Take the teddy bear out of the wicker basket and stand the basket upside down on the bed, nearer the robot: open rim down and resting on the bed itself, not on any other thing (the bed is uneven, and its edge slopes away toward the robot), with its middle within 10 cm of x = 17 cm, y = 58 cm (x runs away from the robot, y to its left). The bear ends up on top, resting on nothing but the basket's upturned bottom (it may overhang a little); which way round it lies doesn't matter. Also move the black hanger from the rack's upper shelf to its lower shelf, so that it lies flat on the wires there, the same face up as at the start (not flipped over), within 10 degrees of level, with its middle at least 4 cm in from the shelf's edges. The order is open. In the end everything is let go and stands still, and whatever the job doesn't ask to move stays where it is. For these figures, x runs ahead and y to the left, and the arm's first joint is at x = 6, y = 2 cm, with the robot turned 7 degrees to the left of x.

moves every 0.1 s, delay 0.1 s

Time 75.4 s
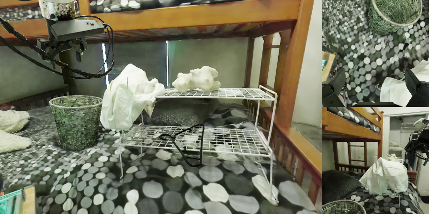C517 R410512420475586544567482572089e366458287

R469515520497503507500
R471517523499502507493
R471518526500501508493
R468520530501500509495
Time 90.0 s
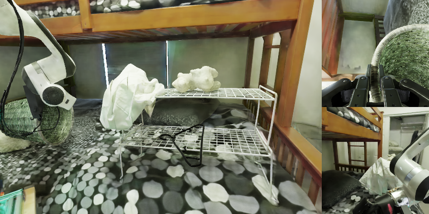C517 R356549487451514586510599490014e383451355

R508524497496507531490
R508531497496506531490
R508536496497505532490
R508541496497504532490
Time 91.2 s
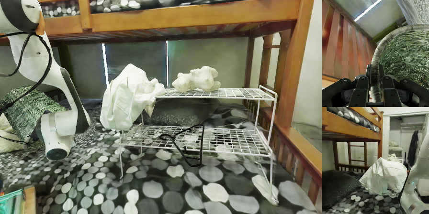C517 R370575483469483593439579494014e390471385

R495523502496495515490e522522516
R494523501496495514490
R494524499496494514490
R491521499496494512490
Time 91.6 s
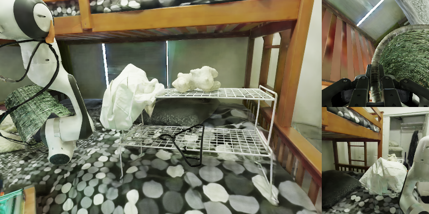C517 R373579484471482594432573493014e395476388

R488521498496494512490
R487520497496494512490e518519510
R486521496496494512490e520519509
R487521495496494512490
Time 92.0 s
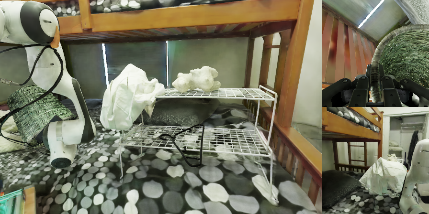C517 R375582483472481594428569493014e398478390

R489521495496494511490
R488520495497494511490
R486518496497494510490
R484516497497494508490e510514507
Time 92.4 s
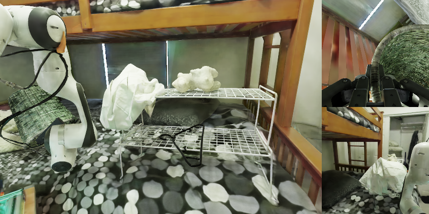C517 R376584482473480594424565493014e402481391

R483514498497493507490e508512505
R482512498497493507490
R484511499497494506490
R484511499497494506490
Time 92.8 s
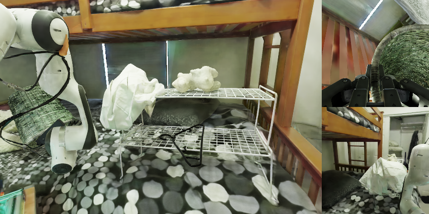C517 R376585482473479594423563492014e403483391

R487510500497495505490
R492507501497497504490
R497504502498498502490
R499502501
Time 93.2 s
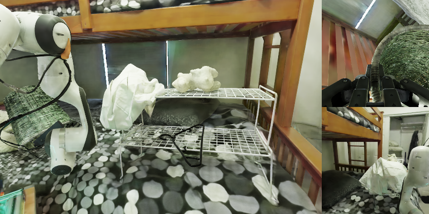C517 R372588481470480593421560487014e404485392

hold
hold
hold
hold
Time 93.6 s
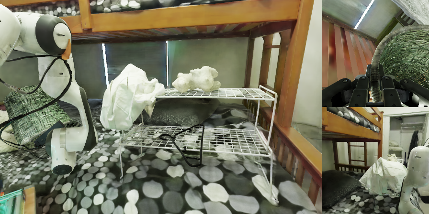C517 R372588482469480593420559486014e404485392

R507506491493500502523
R514512484486500505523
R520519477480500507528
R524518472478500508520
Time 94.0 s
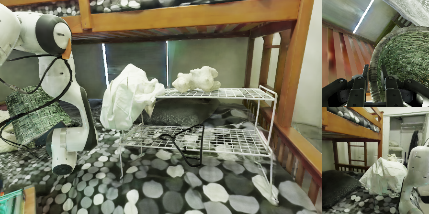C517 R374592481469486594418554481026e405484392

R524518469477501508517
R523518469477501509509e506472475
R519520468478502509508e505476478
R515522468478503509500
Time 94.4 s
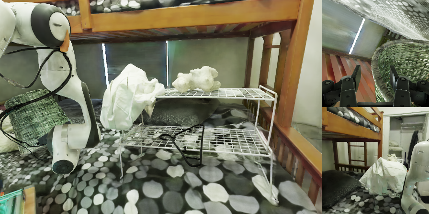C517 R380600474470505595413540470048e407479387

R510525468479504508500
R504527468479504508500
R501528469479505508500
R501529470479506508500
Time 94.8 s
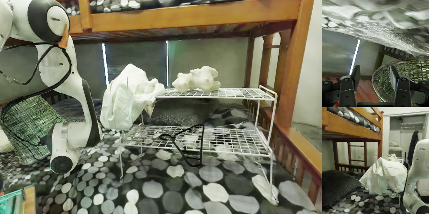C517 R384610466471524593409524465050e409477385

R500529471480508508500
R499529471480508508500e501497497
R503517466484507504500e501490490
R508506461487505501500
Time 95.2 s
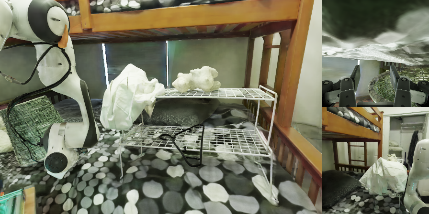C517 R383620458473541587406509466050e409476384

R513485458487504497500
R515466458486503494500
R511440467486502491500
R507420475486502489500
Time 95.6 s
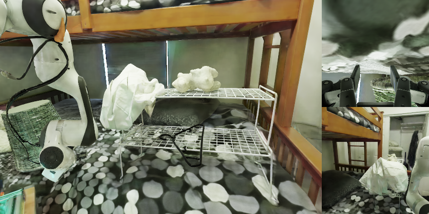C517 R386622448475554580405504468050e407471379

R502430484491502491500
R500426484491501491500
R500428481490501490500
R500447483492501493500
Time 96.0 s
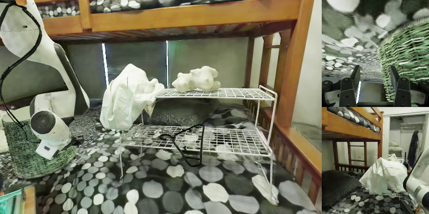C517 R388604445481566572406508467050e395455361

R498463487496501495500
R497481489
R497496488
R497502489
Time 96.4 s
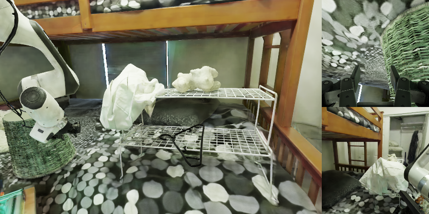C517 R388592443485571569406512468050e386449349

R497502491
R497500495
R498498498
R499496500
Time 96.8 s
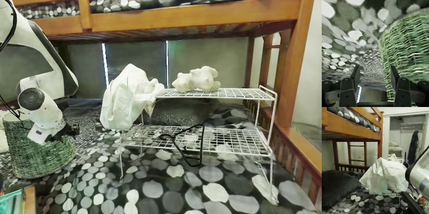C517 R388593441485572568406511468050e386449349

R500496501
R500497501
R500498501
hold
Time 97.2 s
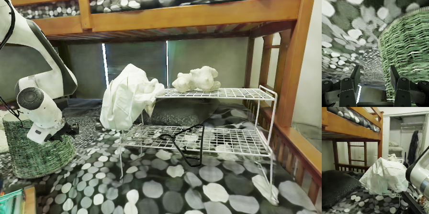C517 R387592441485571568406512468050e385449348

hold
hold
hold
R504488498501492498505
R509475495501484495505
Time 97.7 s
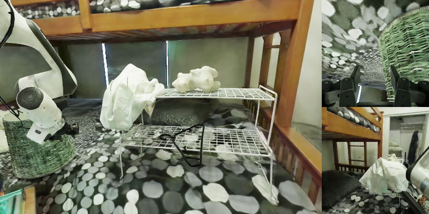C517 R388592441485571568406512467050e385449347

R513463493501477493509
R514454491502475491505
R512451489503474491509
R510451486502474491500
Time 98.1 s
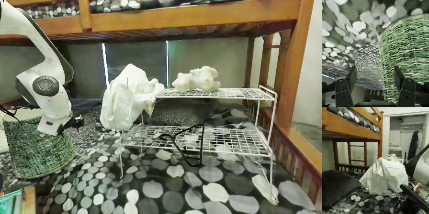C517 R392584440475573564417518448060e382447339

R510453484502473491509
R512454484501473491505
R515454484501474491509
R519454484501474490505
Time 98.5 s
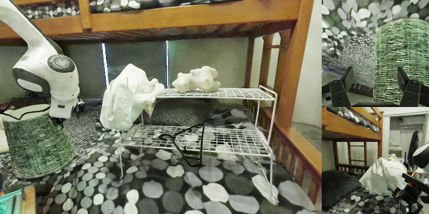C517 R395570437465574557437526427070e377447323

R525449482500475489510
R531444482500475488506
R539437481499479487509
R545433479498483486505
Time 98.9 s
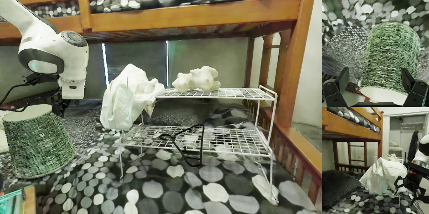C517 R400555432458578547462532413081e371448313

R551434476497490486507
R554435474496496486500
R558439472495504487500
R560442470494510488500
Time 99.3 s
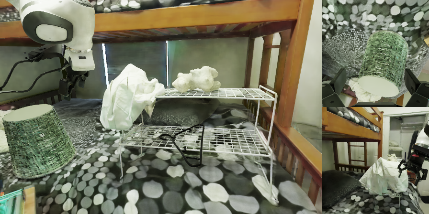C517 R413536424464584541475534409088e364451306

R563445469493516489500
R565448467493521489500
R568451469494522489500
R571453470494523490500
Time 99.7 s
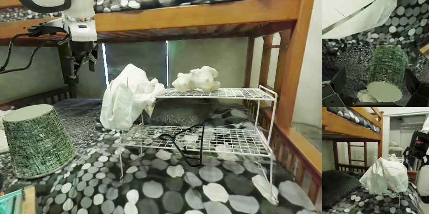C517 R429520415480588542464533413088e356454303

R567462477494518491500
R562469483494514492500
R558476488495511493500
R548483494495508495500e519488520
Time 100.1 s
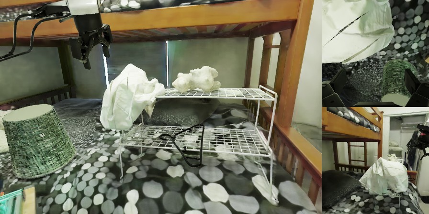C517 R445509407496590543451535420088e352455306

R551487498495506495500e526485522
R556489501496505495500
R563488503496504494500
R558491504496503494500
